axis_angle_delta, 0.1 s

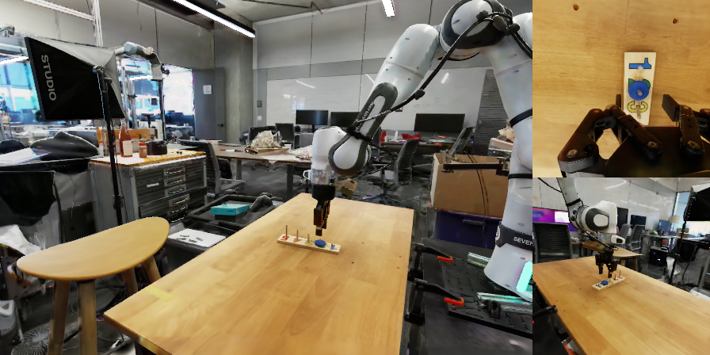R 516 5 66, 0 0 -100, -12 99 0, 65. Camera 236 850 441, 50 -84 -22, -86 -51 1

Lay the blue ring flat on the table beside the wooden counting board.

position: 0.1 0.2 -1.9; rotation: -0.53 0.35 -0.77 0.1; gripper: 6.4
